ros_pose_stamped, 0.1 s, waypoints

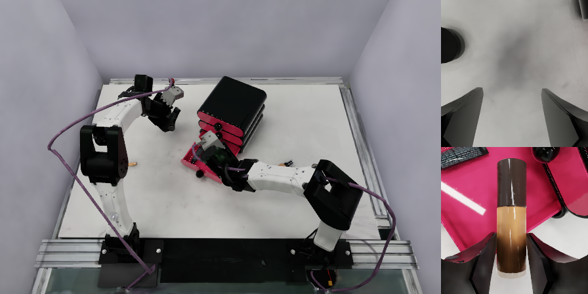R 296 6 93, 76 21 -61, 49 -81 32, 32. L 474 226 86, 40 -42 -81, -73 -69 0, 69. Camera -163 1 959, 51 2 -86, 1 -100 -2
right_pose: {position: {x: 0.2958, y: 0.0064, z: 0.0933}, orientation: {x: 0.845, y: 0.307, z: 0.438, w: 0.032}}
right_gripper: {position: 0.0316}
left_pose: {position: {x: 0.4736, y: 0.2264, z: 0.0856}, orientation: {x: 0.875, y: -0.377, z: 0.280, w: 0.122}}
left_gripper: {position: 0.0693}

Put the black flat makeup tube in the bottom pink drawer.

right_pose: {position: {x: 0.3148, y: 0.0285, z: 0.0992}, orientation: {x: 0.841, y: 0.290, z: 0.456, w: 0.027}}
right_gripper: {position: 0.0000}
left_pose: {position: {x: 0.4732, y: 0.2285, z: 0.0876}, orientation: {x: 0.875, y: -0.374, z: 0.282, w: 0.119}}
left_gripper: {position: 0.0698}
